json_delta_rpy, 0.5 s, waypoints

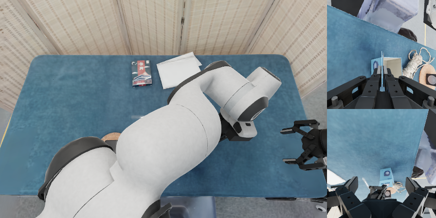R 368 -389 242, 7 57 -82, -99 11 0, 85. L 384 -155 147, -42 40 -81, -15 86 50, 3. Camera 220 -9 858, 39 2 -92, 4 -100 -1

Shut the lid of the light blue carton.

{"right": {"position": {"x": 0.0, "y": -0.1, "z": 0.0}}, "left": {"position": {"x": -4.5, "y": 23.1, "z": 8.0}, "rotation": {"roll": -18.8, "pitch": -3.0, "yaw": 0.3}, "grip": 0.00}}
